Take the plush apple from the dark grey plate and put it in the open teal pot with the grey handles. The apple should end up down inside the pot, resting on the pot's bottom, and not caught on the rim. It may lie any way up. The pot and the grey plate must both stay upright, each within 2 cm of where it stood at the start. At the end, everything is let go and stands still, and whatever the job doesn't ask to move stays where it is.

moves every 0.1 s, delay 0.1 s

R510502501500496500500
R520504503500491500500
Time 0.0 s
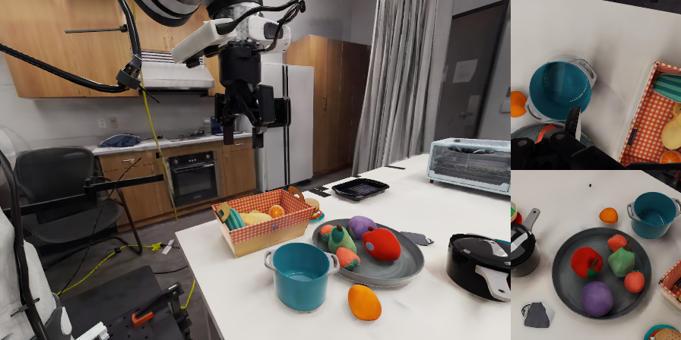C515 R491518352496600495434501576088e402428281

R534507505501485500500
R546510506501481500500
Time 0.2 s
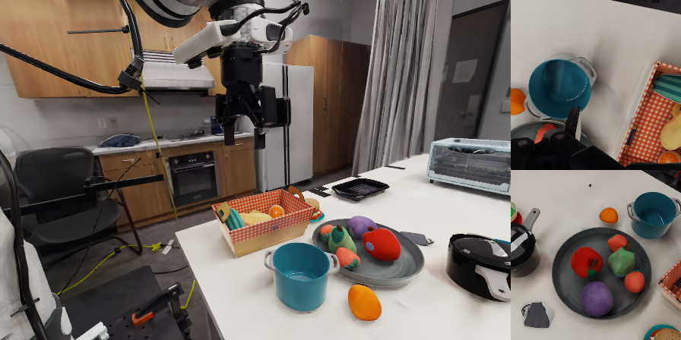C515 R494519352496600496430500572088e404428282

R546510506501482500500
R549511507500481500500
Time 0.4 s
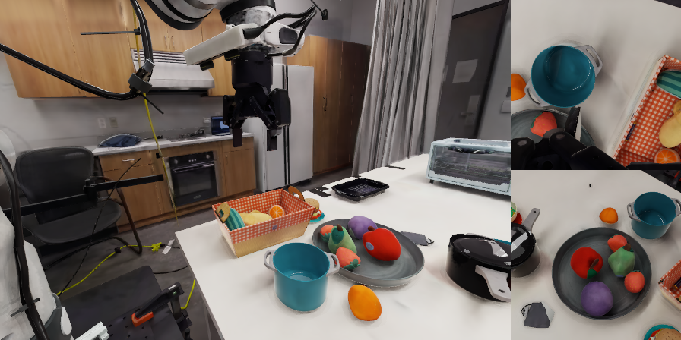C515 R500521352496600496424499566088e408427285

R551511508500479499500
R546509508500481499500
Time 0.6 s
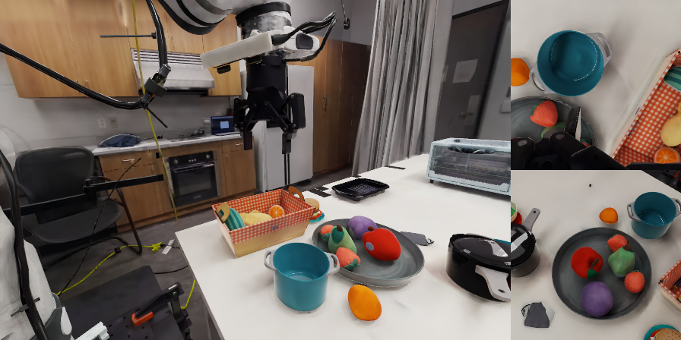C515 R506522353496600497419499559088e413425288

R548510508500480499500
R550511508500479499500
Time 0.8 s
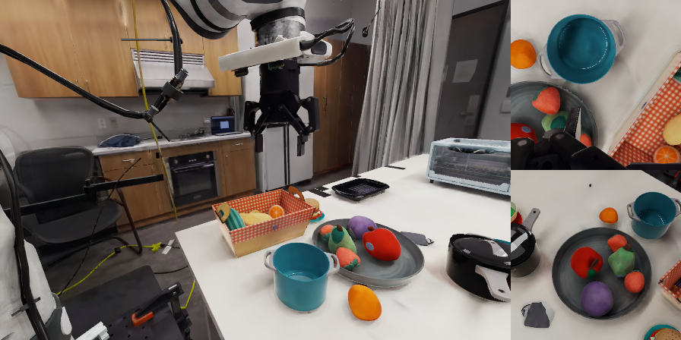C515 R512524354497600497414499551088e418425291

R546510508500481499500
R548512508500480499500
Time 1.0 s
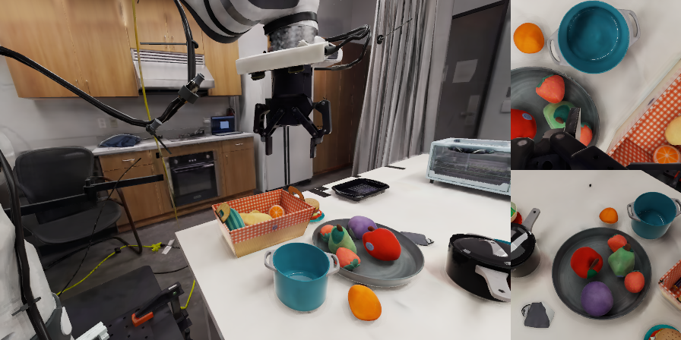C515 R518526354497600497410499543088e423425294

R550513508500479499500
R546512508500481499500
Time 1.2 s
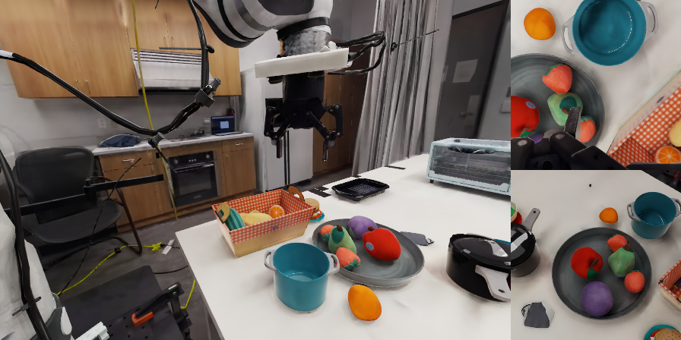C515 R524527355498600497406499534088e428425297

R548513508501480499500
R549514509501479499500
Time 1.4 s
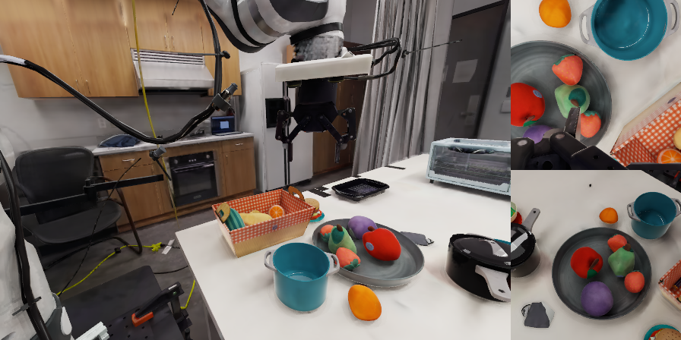C515 R530530355498600496403499526088e433425300

R544513509501481499500
R546515510502481500500
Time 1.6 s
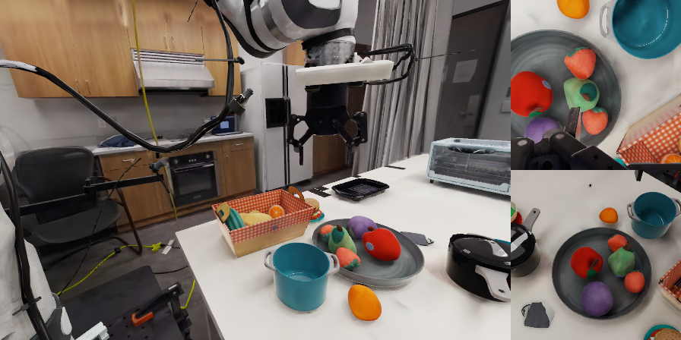C515 R536532356499600496401500516088e437426304

R547517511502480500500
R544515510503482500500
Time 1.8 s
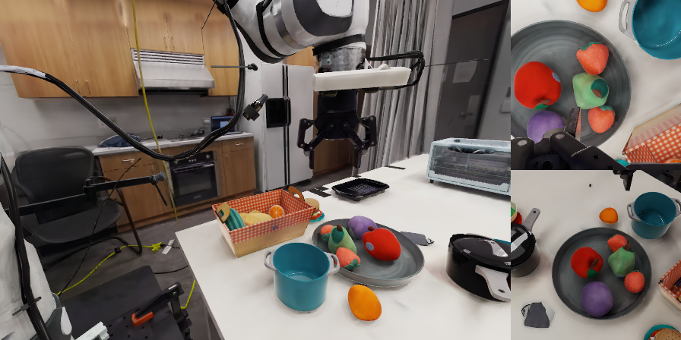C515 R541534357499600496400499507088e442428307

R546518509502481500500
R548521508502480500500
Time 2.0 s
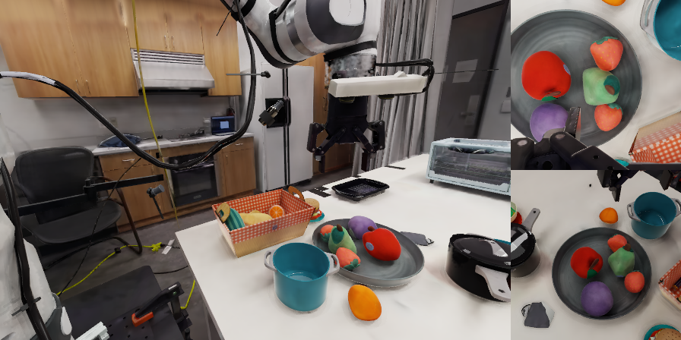C515 R547537358499600497400499498088e446430310

R544519508502481500500
R544522508503481499500
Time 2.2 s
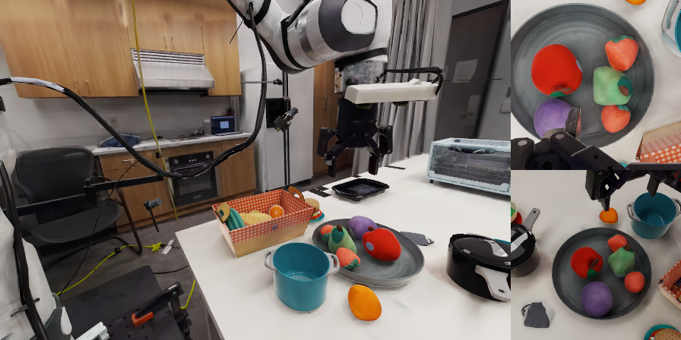C515 R552540358499600497401499488088e451432313

R542523509503481499500
R540522509503482499500
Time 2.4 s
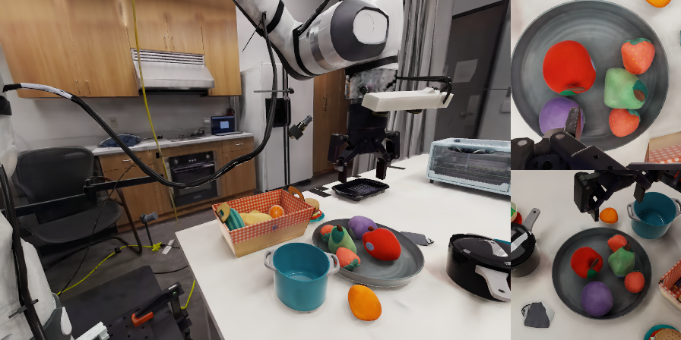C515 R557543359500600497402499480088e455434315

R530516508503487500500
R525514508503489500500
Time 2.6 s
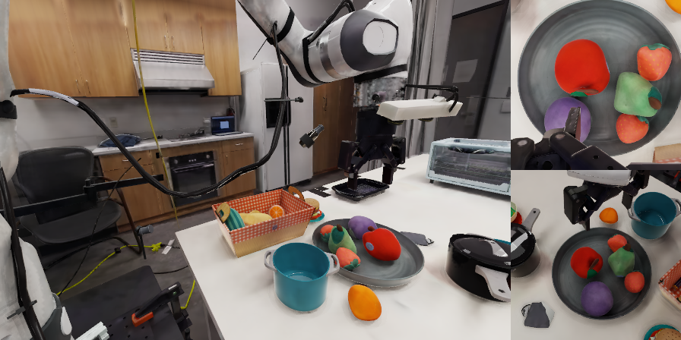C515 R562547359500600497404499472088e459437317

R521513508503490500500
R519511508503490499500
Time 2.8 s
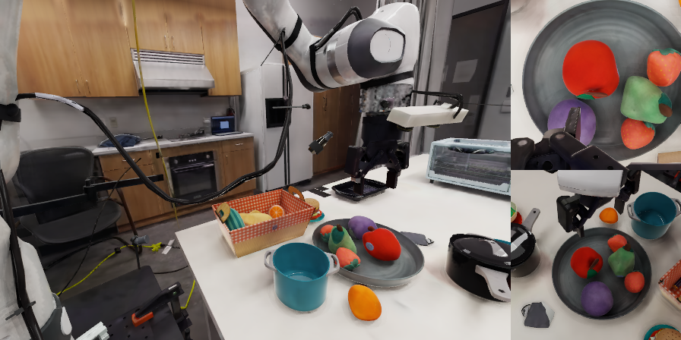C515 R564549359499600497405498468088e462439319

R517511507503491499500
R515509507503492499500
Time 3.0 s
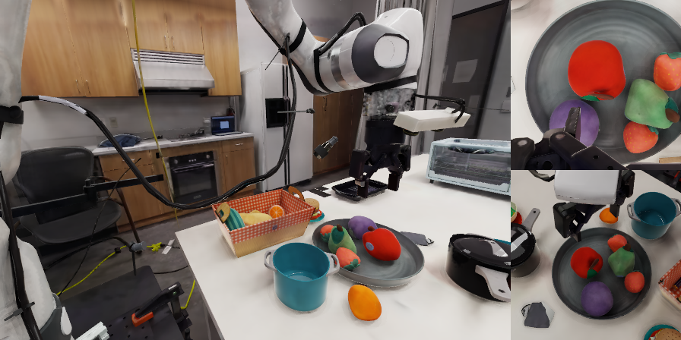C515 R566551359499600497407498464088e463440319

R513508506503493499500
R512506506503494499500
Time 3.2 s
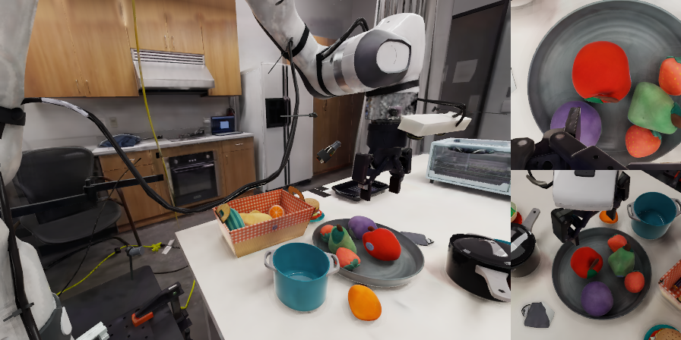C515 R567552360500600497408499461088e465441320

R512506506503494499500
R512506506503495499500
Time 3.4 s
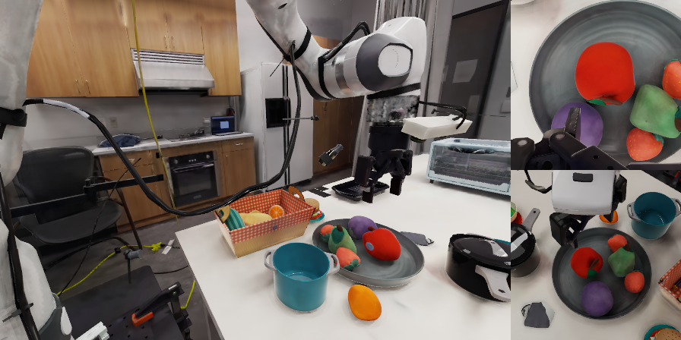C515 R568553360500600497409499459088e466442320

R510504506503496500500
R508502505503497500500
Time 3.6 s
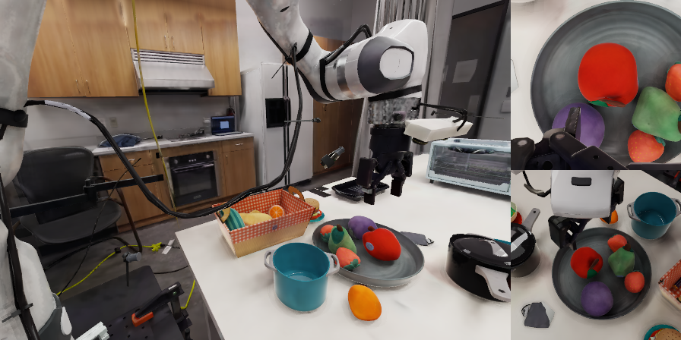C515 R569555360500600497409499458088e466443321

R507500505503498500500
R505499505503498499500
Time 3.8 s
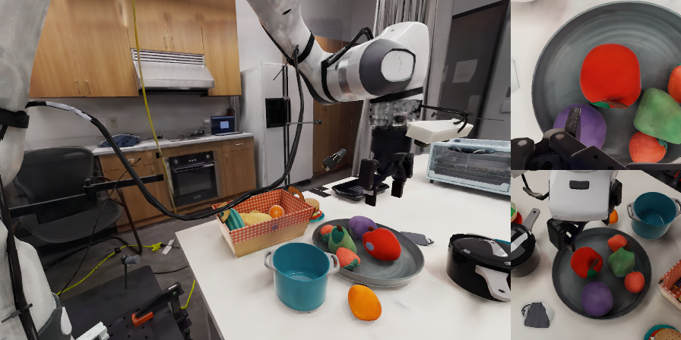C515 R570555360500600498410499457088e467443321

R504498505503498499500
R504498505503498500500
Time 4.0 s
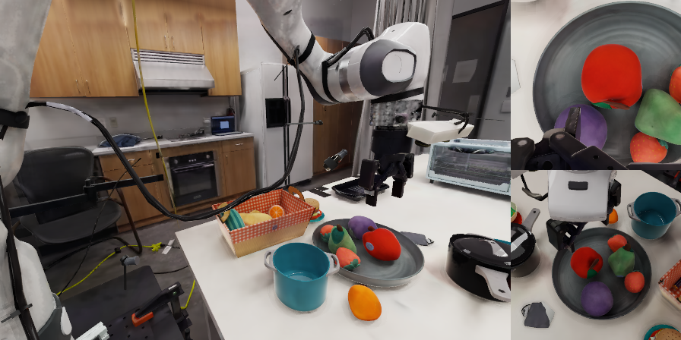C515 R570555360500600498410499457088e467443321

R503498503
R503499501
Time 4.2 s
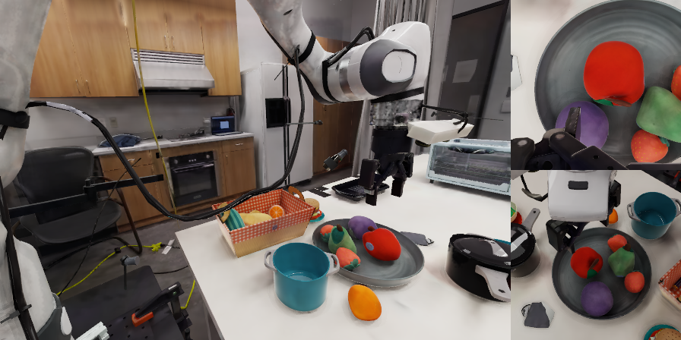C515 R570555361500600499410500456088e467443321

hold
hold
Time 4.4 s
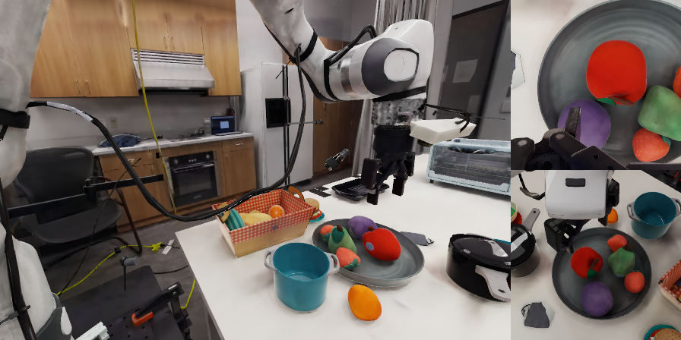C515 R571554361500600500410500456088e468443320

hold
hold
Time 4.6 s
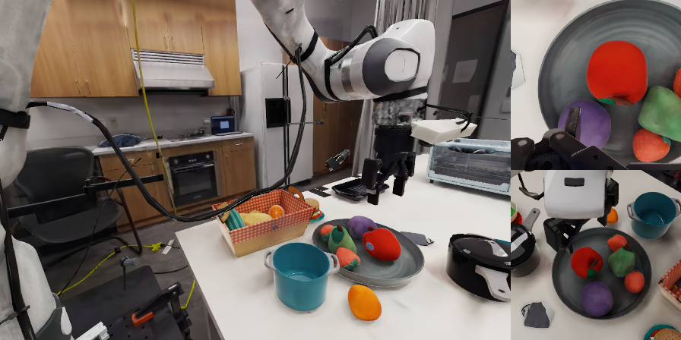C515 R571555361500600500410500456088e468443320

hold
hold
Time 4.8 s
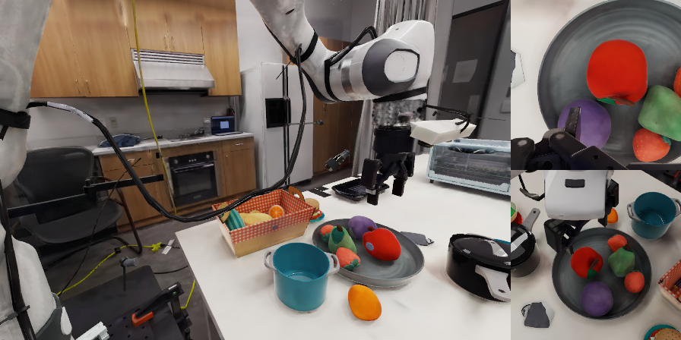C515 R571555361500600500410500455088e468444320

R502512500
R504524501500498499500
R504538501500497499500
R503548500500496500500
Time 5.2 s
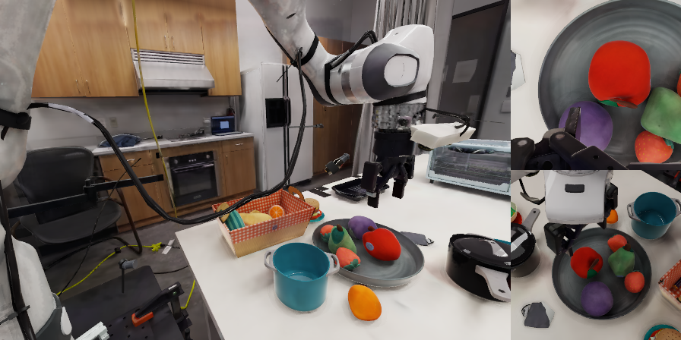C515 R572559362500600500411501454088e470445321

R501542499500497500500
R499539499
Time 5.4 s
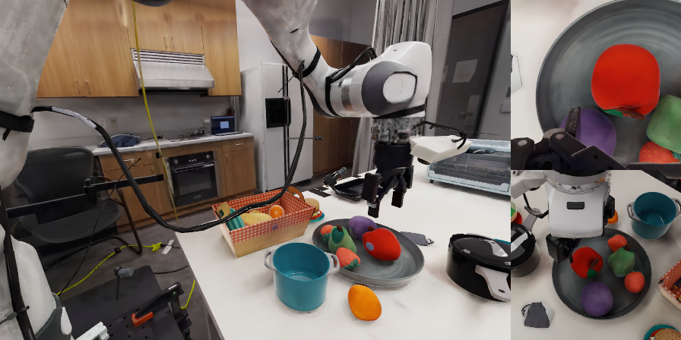C515 R572566362500600500412500453088e472448323

R499532499
R498527499500499500500
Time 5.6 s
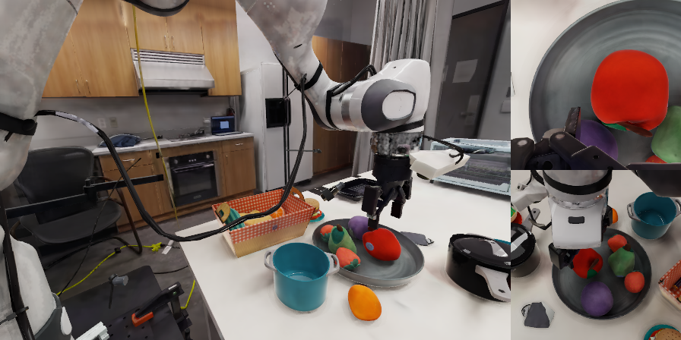C515 R572572362500600500412500452088e474450324

R498523499
R498517499
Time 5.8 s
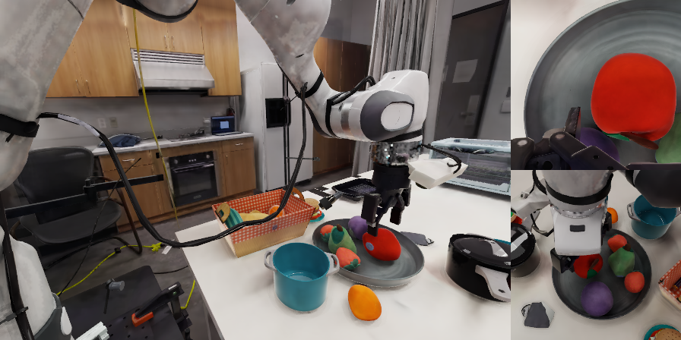C515 R572576362500600500412500452088e476452324

R498514499
R498511500
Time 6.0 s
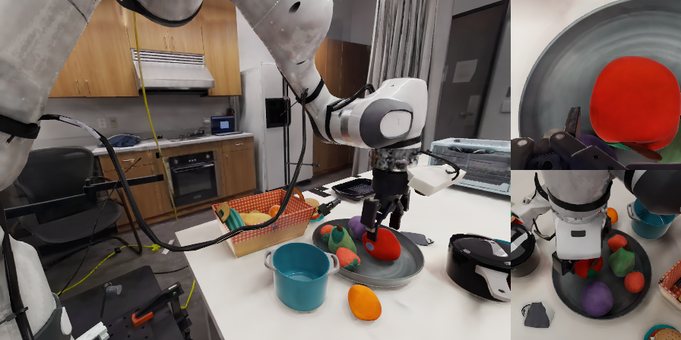C515 R572578361500600500412500452088e476453325

R498510500
R498510500
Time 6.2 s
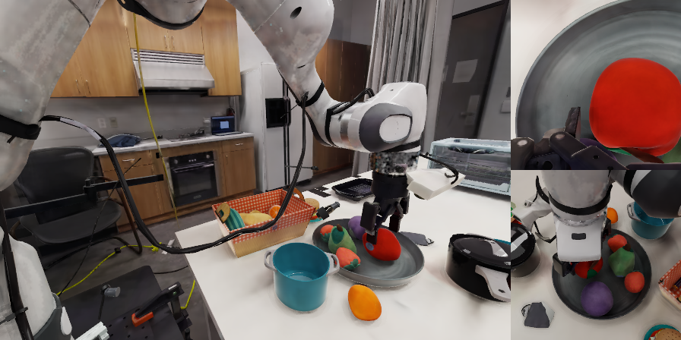C515 R572580362500600500412500452088e477454325

R498510499
R498510499
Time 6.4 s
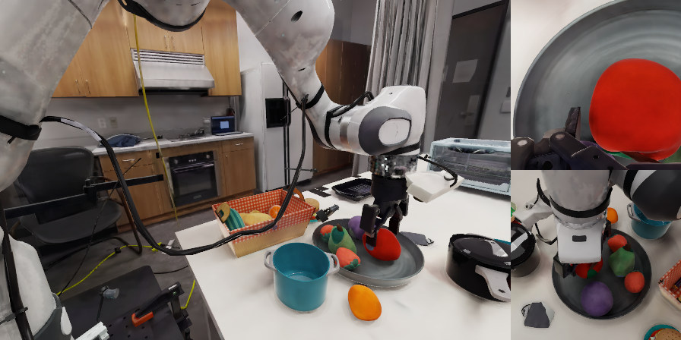C515 R572581362500600500412500452088e478454325

R499509499
R499506499
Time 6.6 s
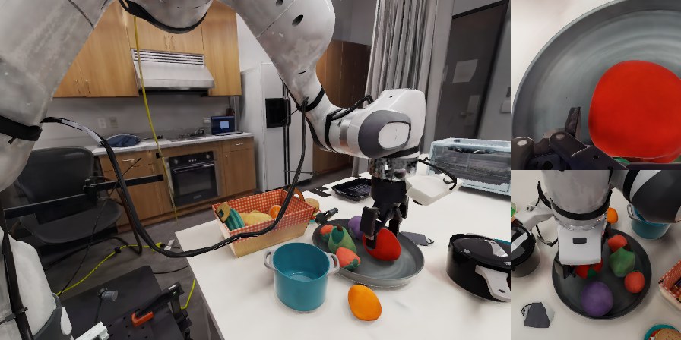C515 R572583361500600500412500452088e478455325

R499503500
hold
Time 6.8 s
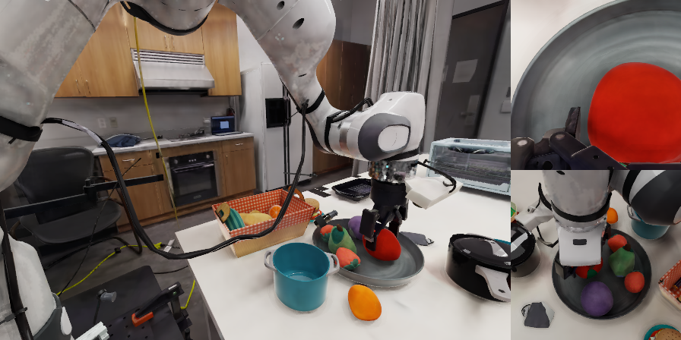C515 R572584361500600500412500452088e478455325

hold
hold
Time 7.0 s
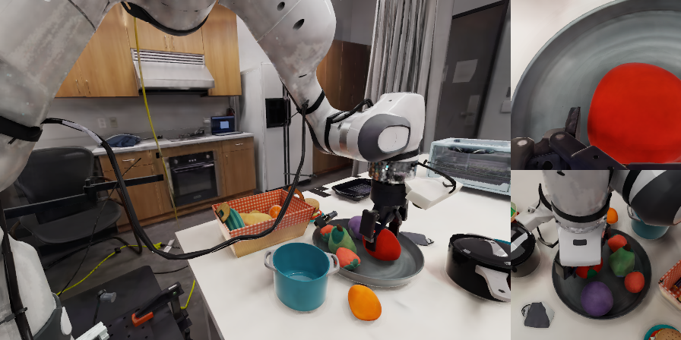C515 R572584361500600500412500452088e478455325

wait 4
R498499499
R498499499
R498499499
R498499499
R498499499
R498499499
R498499499
R498499499
R498499499
R499499499
hold
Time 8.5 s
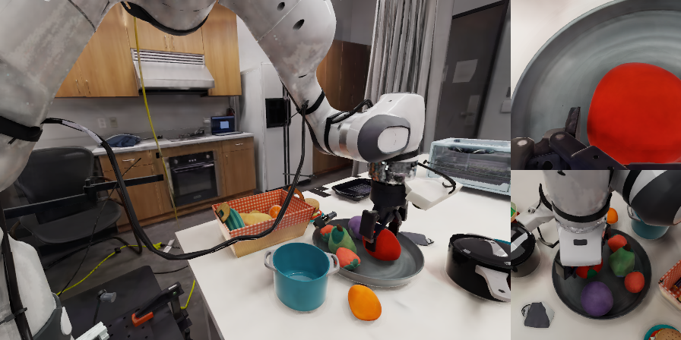C515 R572584361500600500412500452088e478455325

hold
hold
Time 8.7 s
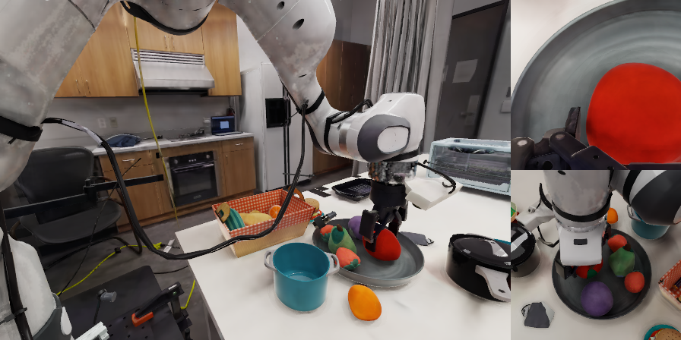C515 R572584361500600500412500452088e478455325

hold
R500500500500499500460
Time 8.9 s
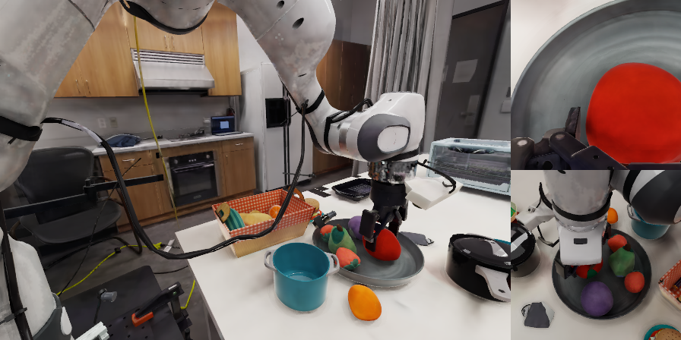C515 R572584361500600500412500452088e478455325

R500500501500499500460
R500500501500500500460
